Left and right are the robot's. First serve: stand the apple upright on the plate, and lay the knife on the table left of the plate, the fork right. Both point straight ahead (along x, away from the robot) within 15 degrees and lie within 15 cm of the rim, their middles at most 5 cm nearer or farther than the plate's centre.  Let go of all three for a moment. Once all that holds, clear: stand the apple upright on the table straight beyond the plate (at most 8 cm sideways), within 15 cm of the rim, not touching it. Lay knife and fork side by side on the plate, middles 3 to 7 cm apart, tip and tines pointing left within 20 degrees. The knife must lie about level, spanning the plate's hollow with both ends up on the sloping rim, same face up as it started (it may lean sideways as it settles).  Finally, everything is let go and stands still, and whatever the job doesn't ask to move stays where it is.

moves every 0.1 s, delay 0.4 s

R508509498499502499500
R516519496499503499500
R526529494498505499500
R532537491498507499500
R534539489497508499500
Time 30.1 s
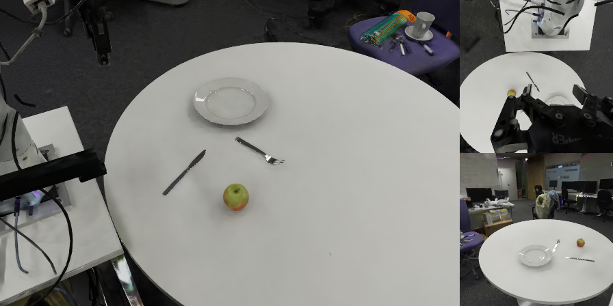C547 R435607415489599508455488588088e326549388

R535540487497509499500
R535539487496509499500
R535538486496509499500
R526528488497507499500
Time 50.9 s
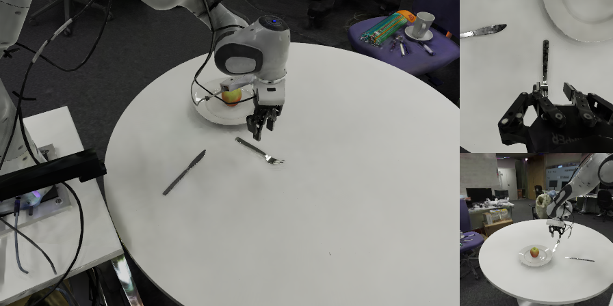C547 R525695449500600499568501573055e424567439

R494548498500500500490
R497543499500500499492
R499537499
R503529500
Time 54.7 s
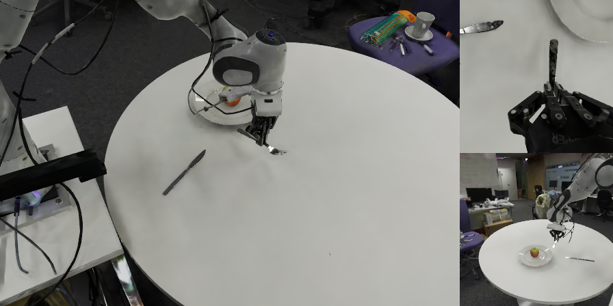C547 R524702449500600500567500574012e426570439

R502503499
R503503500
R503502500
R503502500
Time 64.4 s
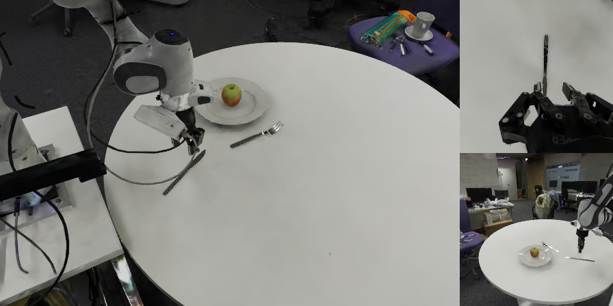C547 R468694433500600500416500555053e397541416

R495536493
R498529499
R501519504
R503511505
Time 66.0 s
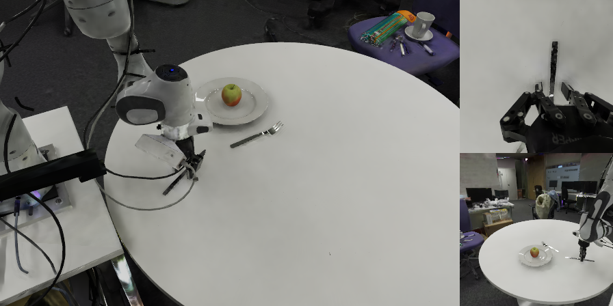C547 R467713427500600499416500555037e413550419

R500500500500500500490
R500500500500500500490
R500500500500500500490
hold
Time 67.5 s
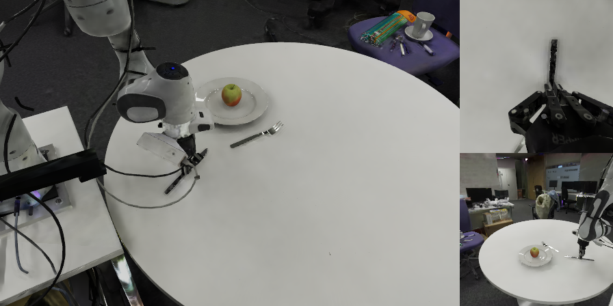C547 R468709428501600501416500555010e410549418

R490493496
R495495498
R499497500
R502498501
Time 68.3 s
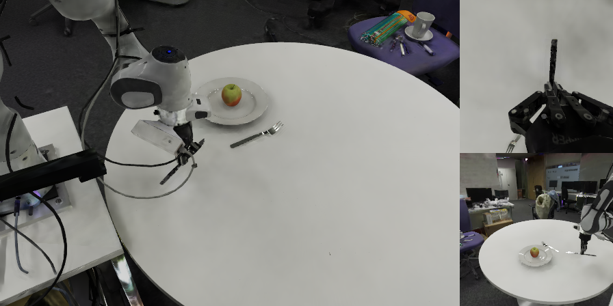C547 R466701428500600500416500554010e401543416

R502501500
R502501500
R502501500
R502501500
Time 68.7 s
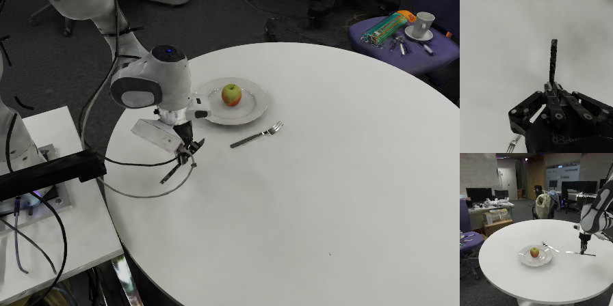C547 R466700428500600500416500555010e401543416

R502490503500501500491
R502478506500502501491
R503467523500504500491
R504459539500506500491
R503466549500506499491
R501476553500506500491
R500487552500506500491
R501495551500506501491
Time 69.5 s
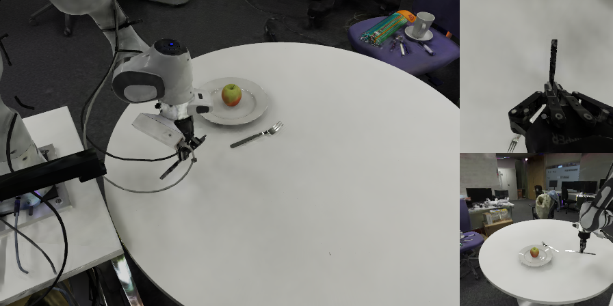C547 R467696431499600500418500557010e398542416

R503499550500505501491
R504502551500505501491
R505505552500505501491
R505507552500505501491
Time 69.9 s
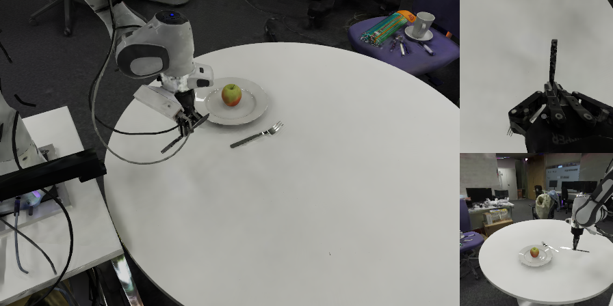C547 R468688447500600500422500563010e392540418

R506507553500505501491
R506507553500505501491
R506507554500506501491
R505507554500506502491
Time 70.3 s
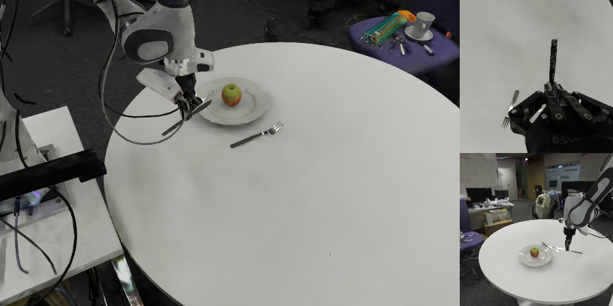C547 R468686462501600500425501567010e393541422

R505508554500505502491
R505508555499505502491
R506508555499505501491
R505508556500505501491
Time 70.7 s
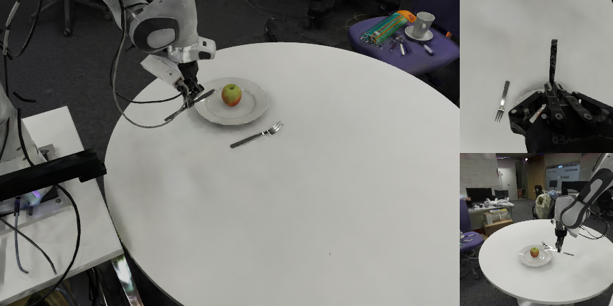C547 R469686475501600500429501570010e396543427

R505509556500505502491
R505509555500505502491
R505509555500506502491
R505510556500506502491
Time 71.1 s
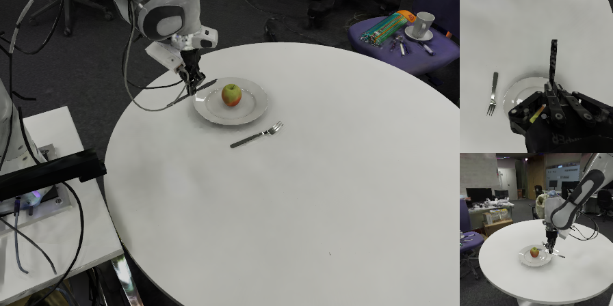C547 R470686491501600500433501575010e400546433

R505510556500505502491
R504512557500505502491
R504514557499505501491
R504517557499505501491
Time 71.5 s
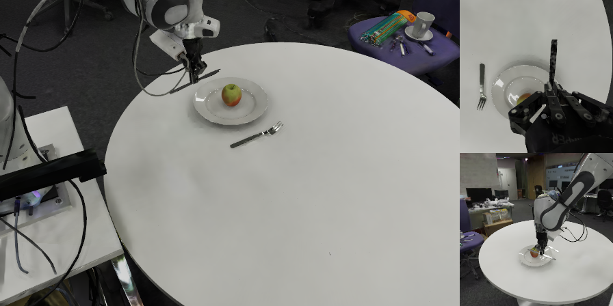C547 R471686504501600500437500578010e402550439

R504522556500505502491
R505527554500505502491
R505530553500505502491
R505538548500506502491
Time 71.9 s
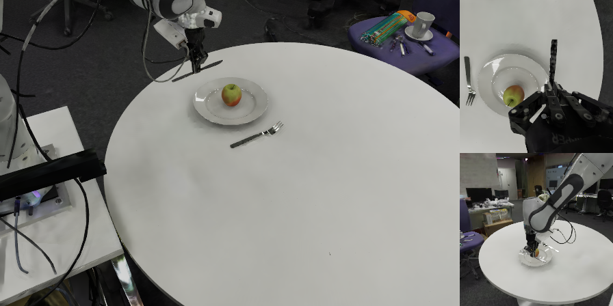C547 R472686519501600500442501581010e405555446

R504545543500506502491
R504547537500505502491
R503550528499505501491
R504551521500504501491
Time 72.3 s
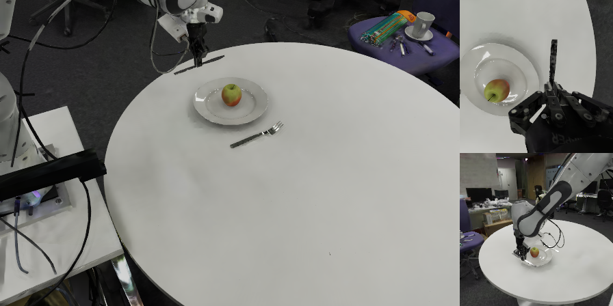C547 R472690533501600500446500584010e408563454

R503545515
R503538511
R504527510
R503518509
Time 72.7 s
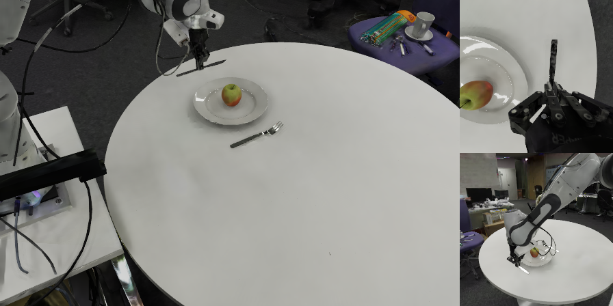C547 R473703542500600499451501587010e412573461

R502513509
R501510508
R500511507
R500511507
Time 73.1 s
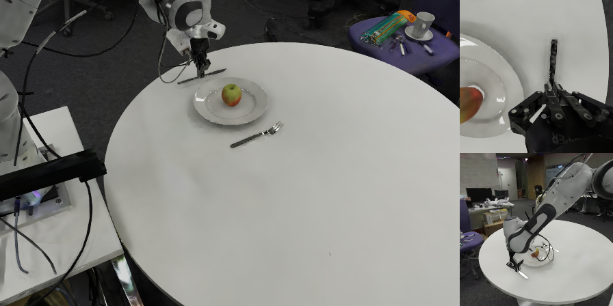C547 R473710542499600498452501588010e414579464

R499512507501500500519
R499511507501500500519
R499511506501500500519
R499511506501500500509
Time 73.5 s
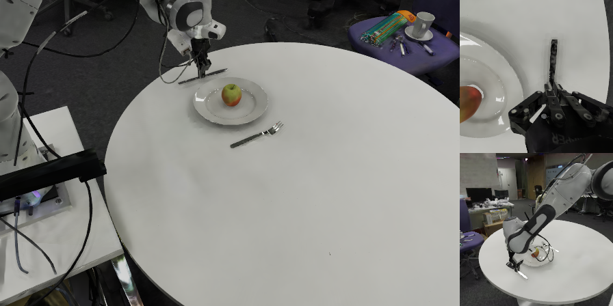C547 R474710543500600499452501588010e414579464

R499512505
R499511505
R500508504
R501505503
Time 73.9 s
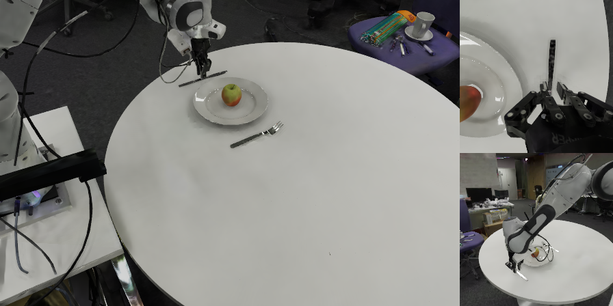C547 R474710543500600499452501588028e414580465

R501501502
hold
hold
R499489500
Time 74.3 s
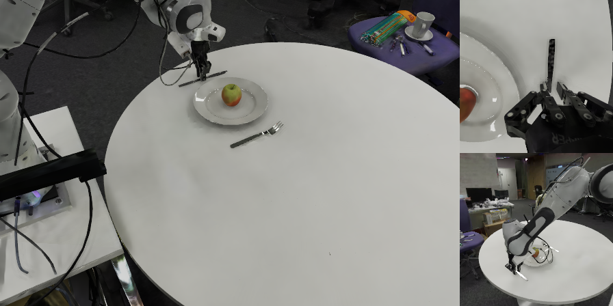C547 R473713544500600499452501588027e414581465

R499478500
R501460496501499500511
R502443490501497499511
R508434476502496497526
R511432461503494495516
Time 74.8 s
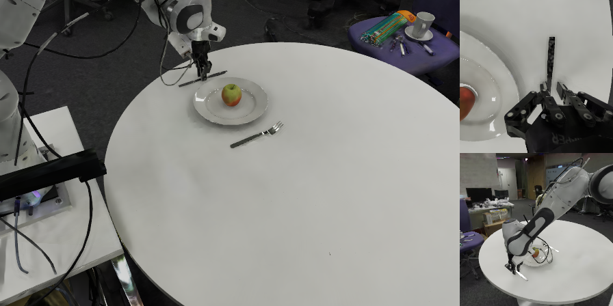C547 R474713545500600499452501588027e414581465

R513445448503493494532
R514458443504492493522
R512470444504492492517
R512479445504492492527
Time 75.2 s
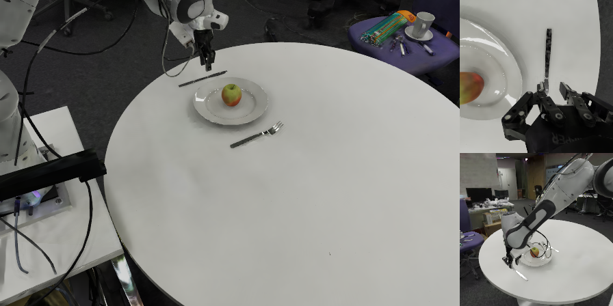C547 R479700546505600503452500587044e413576463

R512484447504492491518
R511485449504492491516
R512487449505492491508
R511488451505492491500
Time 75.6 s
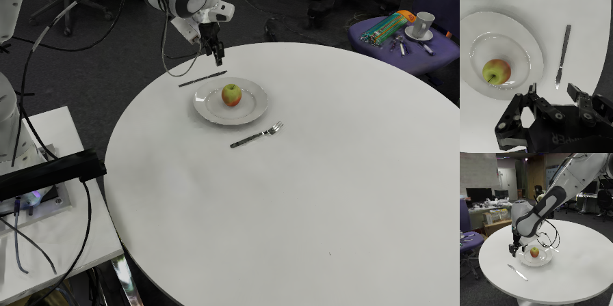C547 R488688533514599509448499586072e410564453

R509490455504492492500
R504491462503493494500
R500491470502493495500
R497491476502494496500
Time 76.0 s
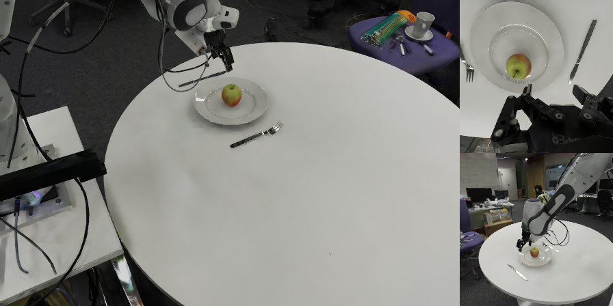C547 R497686522523596516445499584088e411560447

R495491481502494497500
R493491483502494497500
R493492484502494498500
R493492485501495498500
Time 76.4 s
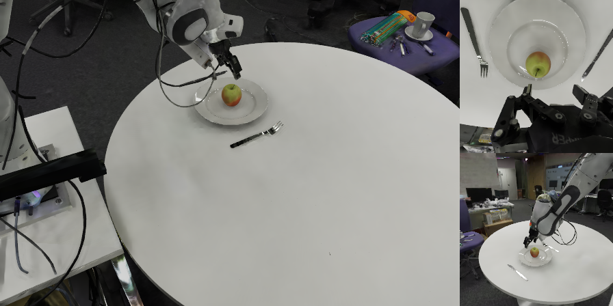C547 R502686513528594519443500582088e412558443

R493492485501495498500
R493492486501495498500
R491492488501495499500
R490492490500495500500
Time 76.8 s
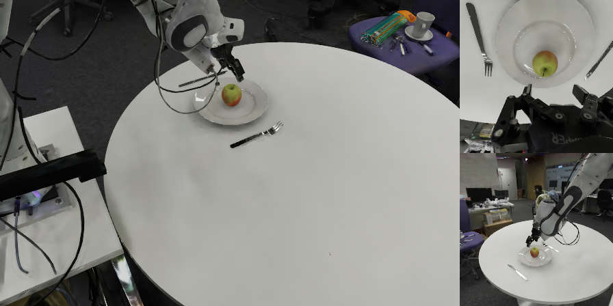C547 R504686510531592522442500581088e413558441

R489491492500496500500
R488491494500496500500
R487491495500496500500
R487492495500496500500
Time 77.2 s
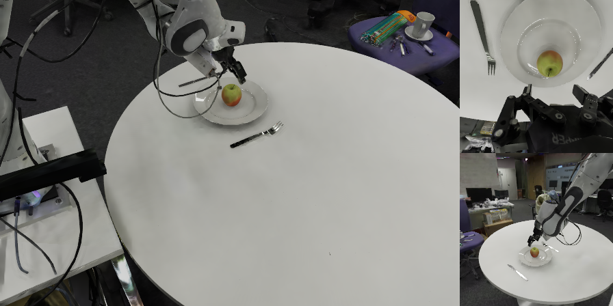C547 R505686507533592524441500581088e414558440

R489493494500497500500
R493494494
R496497496
hold
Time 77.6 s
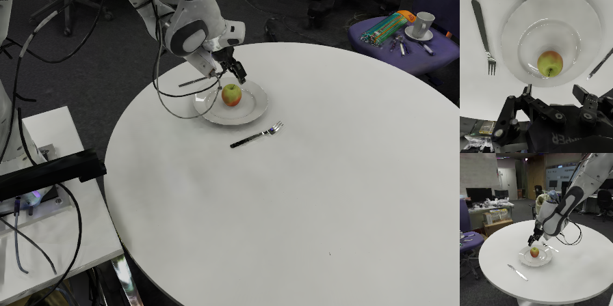C547 R505686507532591524440500580088e414557439

hold
R502502502
R502502502
R503502502
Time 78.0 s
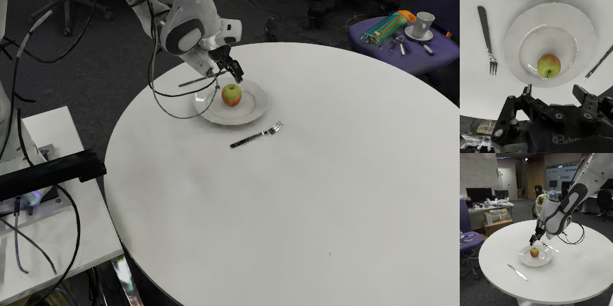C547 R502683505532591525438500579088e412555437

R503502502
R503502502
R503502502
R503502502
R503502502
R503511503
R503520504
R503533504
R503543504
R503537503
R504537503
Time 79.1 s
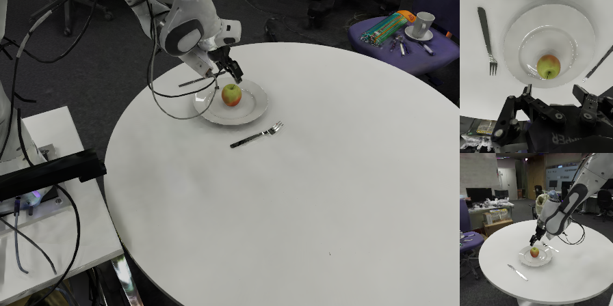C547 R502685505532591525438500579088e413556437

R505535503
R505528503
R505524503
R505515503
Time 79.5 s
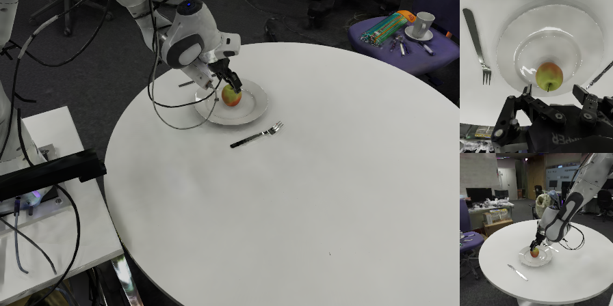C547 R501697506531592526439499579088e418561440

R504507502
R504502502499499499495
R503500501499499499495
R503499501498499499491
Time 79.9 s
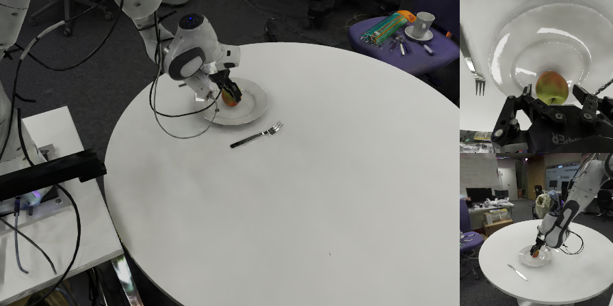C547 R501704506531592526439498579088e421566442

R502500501498499499495
R501500500498499499460
R500501500499500500460
R500501500499500500460
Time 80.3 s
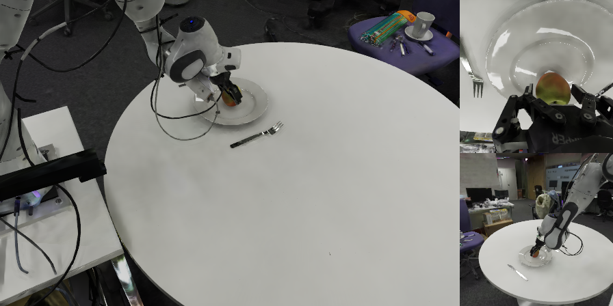C547 R502705506531591526439498579082e422568443

R499502499499500500460
R499502498499500501460
R499502499500500501460
R499502498500501501460
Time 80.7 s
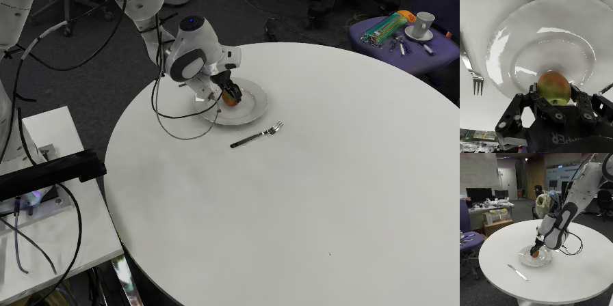C547 R503705507532591525438500579066e422568444

R499502499
R499502499
R499502499
R499502499
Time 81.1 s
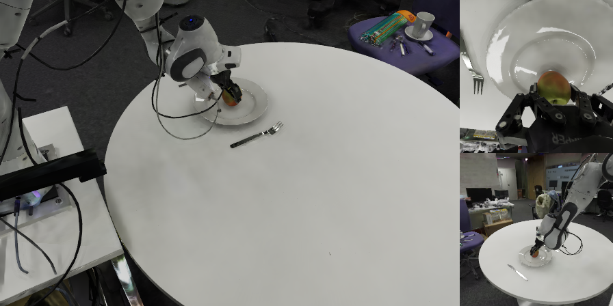C547 R503705507532591525438500579066e422568444

R499495499
R499487499
R499474499
R499460499
R499461499
R498466499
R495476499
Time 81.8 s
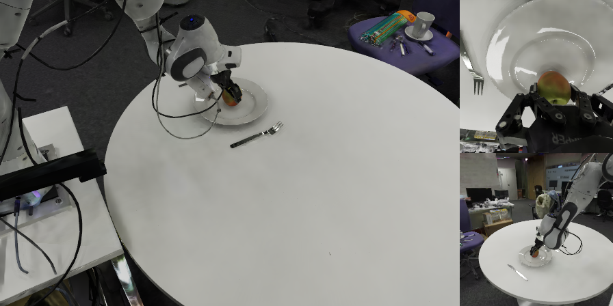C547 R503705507532592525439500579066e421567444

R493485498
R492489498
R493490498
R495490499
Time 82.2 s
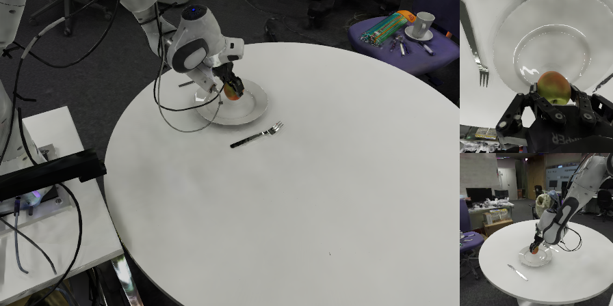C547 R504698507532592524439501579066e419564443

R498493500
R499496500
hold
R501502501
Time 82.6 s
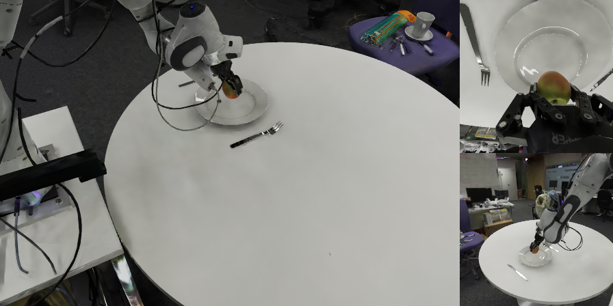C547 R503696506531592524439500579066e418562441

R502502501
R503502502
R503502502
R503502502
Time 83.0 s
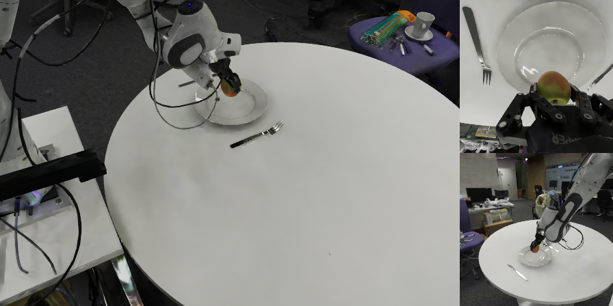C547 R502695506531592525439500579066e417561441

R503502502
R503502502
R503502502
R513502507
R524502511
R537502517
R544503520
R546504521
R548505523
R548505524498498501490
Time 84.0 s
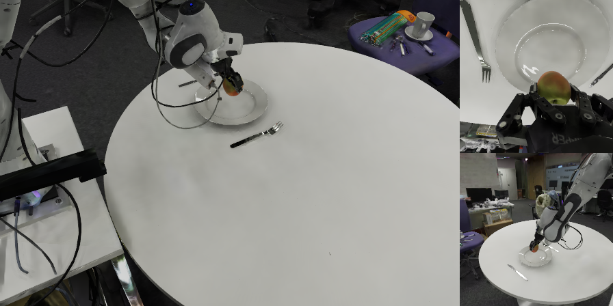C547 R505694507533591525439500579066e418562441

R549505525498497501490
R536505520498497501490
R537506521499497501490
R538507521499497501490
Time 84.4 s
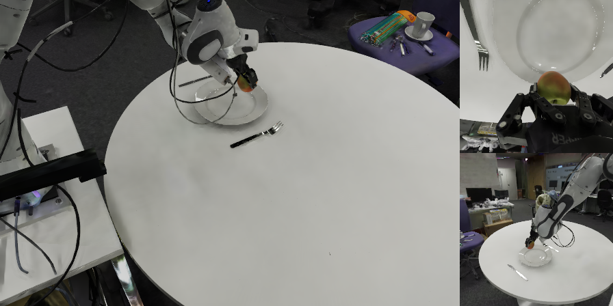C547 R519694513533591525440500580066e424569443

R539507522499497501490
R542512523499498501490
R543518525499498501490
R532517521499497501490
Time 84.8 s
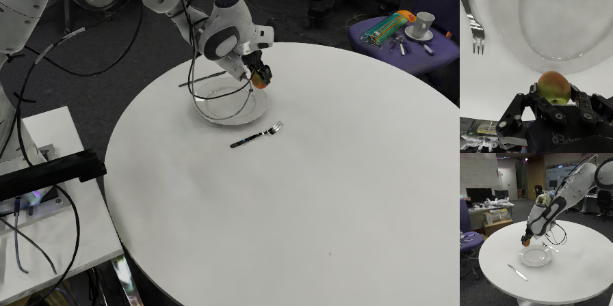C547 R529694518534591525440500580066e428577445

R525525518499497501490
R518531515499497501490
R511531513499497502490
R507528511499497501490
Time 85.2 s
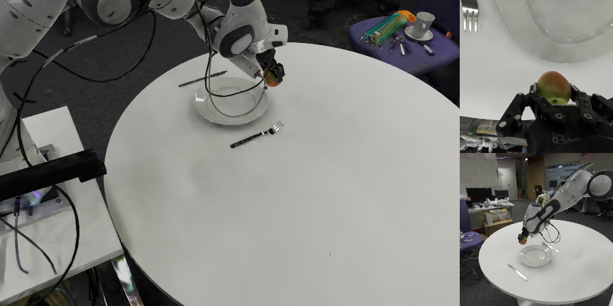C547 R539696521534591525441500580066e432586447

R503519510499497501490
R501510509499497501490
R500503509499497501490
R499500509499497501490
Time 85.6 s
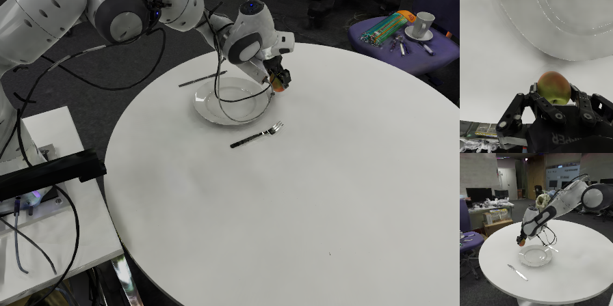C547 R544705523533591524441500580066e435597448

R498500508499496501490
R497501508499496501490
R497502507499497501522
R498502505500498501522
